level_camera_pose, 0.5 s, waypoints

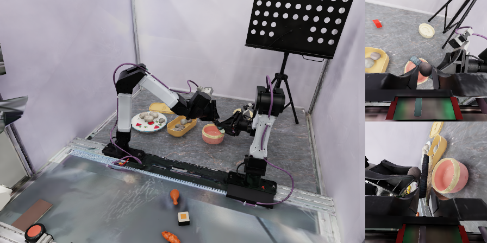R 193 709 1012, -80 16 57, 33 92 21, 32. L 161 671 1045, 59 34 73, 80 -31 -51, 35. Camera 817, 0 56 83, 100 0 0
R548677503420516557533592521032 L540668511559534573580469449035

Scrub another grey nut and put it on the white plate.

R548677502418515555532592522000 L536669522552536577585471457000
